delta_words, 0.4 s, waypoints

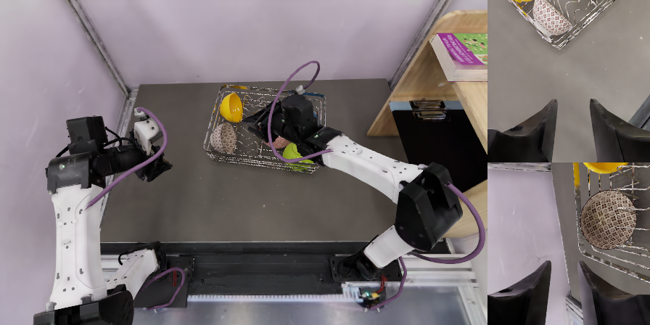R -6 624 487, -58 41 70, 45 88 -14, 30. L -226 582 346, 61 56 56, 63 9 -77, 35. Camera 854, -3 87 49, 100 4 0

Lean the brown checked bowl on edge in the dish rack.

done
